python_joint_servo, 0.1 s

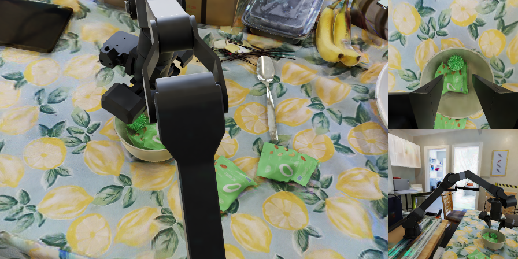R joints 18 134 105 -53 -10 -46, 445 177 99, 7 21 -97, 91 -42 -2, 44. Camera -202 4 860, 62 8 -78, 14 -99 0
arm.servo_j([0.316, 2.337, 1.828, -0.925, -0.181, -0.809])
arm.gripper.move(0.044)

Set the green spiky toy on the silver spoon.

arm.servo_j([0.320, 2.339, 1.827, -0.919, -0.181, -0.799])
arm.gripper.move(0.045)
